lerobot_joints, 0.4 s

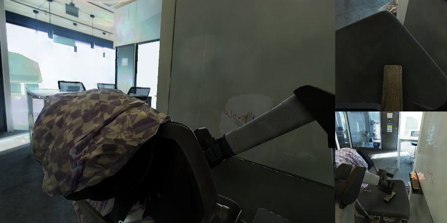R joints -8 100 59 -6 11 10, 417 -84 71, 63 -28 -72, -39 -92 2, 74. Camera 117 395 434, 67 -73 -15, -73 -68 7
{"j1.pos": -8.0, "j2.pos": 100.2, "j3.pos": 59.3, "j4.pos": -6.1, "j5.pos": 11.1, "j6.pos": 10.4, "grip.pos": 100}

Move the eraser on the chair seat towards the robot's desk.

{"j1.pos": -7.0, "j2.pos": 94.8, "j3.pos": 58.0, "j4.pos": -13.4, "j5.pos": 12.5, "j6.pos": 11.7, "grip.pos": 100}
